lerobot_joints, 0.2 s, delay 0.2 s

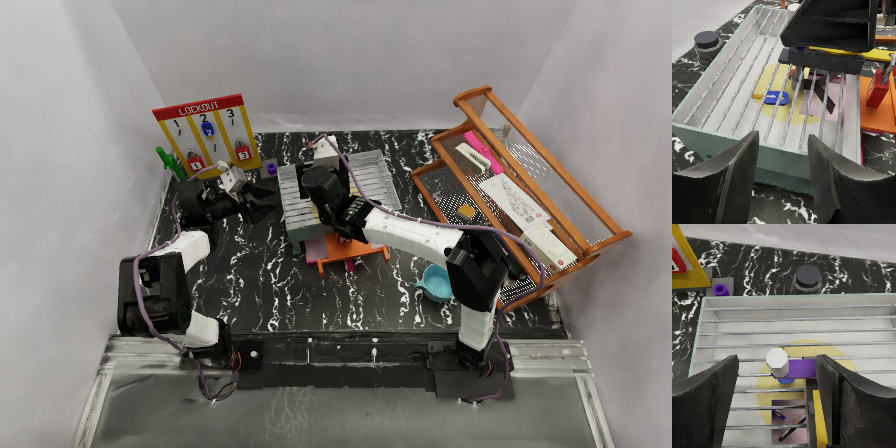R joints 54 105 84 0 42 15, 389 58 230, 95 18 -27, 19 -98 0, 64. L joints 6 83 37 40 70 5, 348 182 194, 44 -89 -4, -90 -44 2, 40. Camera -192 2 962, 51 2 -86, 1 -100 -2
{"right_j1.pos": 54.3, "right_j2.pos": 105.4, "right_j3.pos": 83.6, "right_j4.pos": 0.5, "right_j5.pos": 42.0, "right_j6.pos": 14.9, "right_grip.pos": 70, "left_j1.pos": 6.1, "left_j2.pos": 83.4, "left_j3.pos": 36.6, "left_j4.pos": 40.4, "left_j5.pos": 69.6, "left_j6.pos": 4.5, "left_grip.pos": 44}

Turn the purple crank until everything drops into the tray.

{"right_j1.pos": 54.2, "right_j2.pos": 105.2, "right_j3.pos": 83.3, "right_j4.pos": 0.6, "right_j5.pos": 42.0, "right_j6.pos": 14.8, "right_grip.pos": 0, "left_j1.pos": 6.1, "left_j2.pos": 83.4, "left_j3.pos": 36.6, "left_j4.pos": 40.4, "left_j5.pos": 69.6, "left_j6.pos": 4.5, "left_grip.pos": 43}
